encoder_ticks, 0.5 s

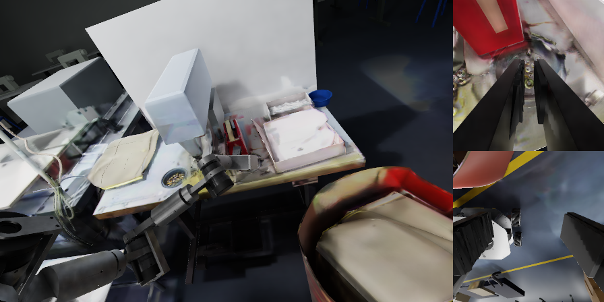R joints 147 -62 -57 -105 21 149 -1, 501 -442 17, -21 2 -98, 0 -100 -2, 72. L joints 22 71 -67 -89 5 84 -54, 819 356 38, 69 11 -72, 17 -98 1, 10. Base. Head 30 44. Camera 329 20 590, 61 50 -62, 42 -86 -28
3717,1344,1400,851,2286,3739,2042,72,2293,2853,1281,1031,2105,3006,1429,10,0,0,2048,2389,2549

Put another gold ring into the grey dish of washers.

3717,1344,1400,851,2286,3739,2042,72,2255,2830,1323,1090,2060,2962,1381,4,0,0,2046,2388,2548
